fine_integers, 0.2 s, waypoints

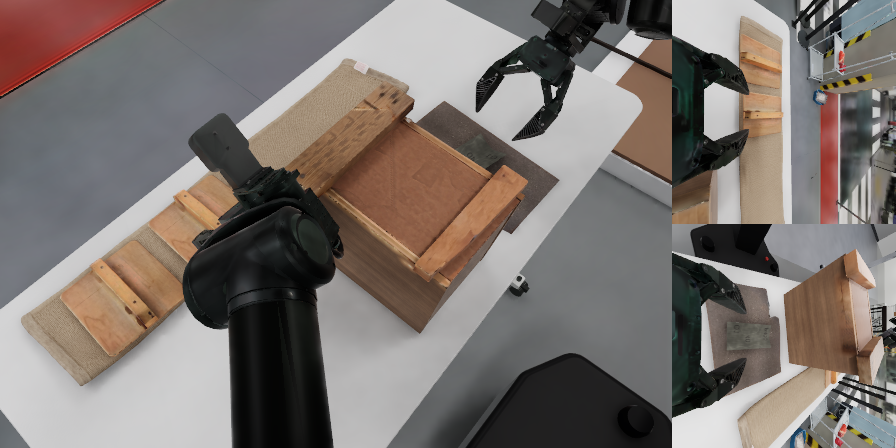R 458 -254 76, 11 68 -72, 99 -16 0, 83. L 627 205 136, 66 0 -75, 1 -100 0, 69. Camera 234 389 780, 36 -38 -85, -73 -68 0
45763,-25446,7606,-19332,-16438,-7724,8347,62703,20528,13592,29379,123,11116,6906

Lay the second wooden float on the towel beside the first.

done
